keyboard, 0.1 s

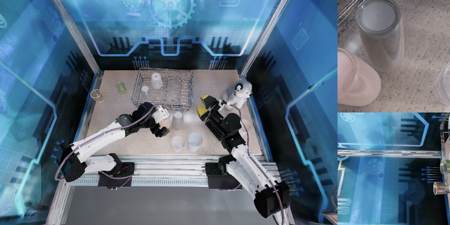R 154 660 436, -62 -7 78, -3 100 7, 92. L -35 771 380, 61 72 34, 48 0 -88, 92. Camera 957, 0 87 50, 100 0 0

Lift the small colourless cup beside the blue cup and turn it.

L> d8 f3 s24 i1 e3 l1
